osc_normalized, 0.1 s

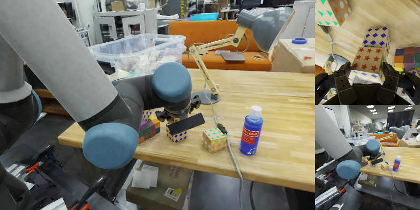R 492 -196 115, 65 30 -70, -65 71 -29, 61. Camera 4 -464 458, 71 52 -48, 56 -82 -6

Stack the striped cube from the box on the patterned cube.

[-0.001, 0.000, -0.007, -0.002, 0.003, 0.003, 0.51]
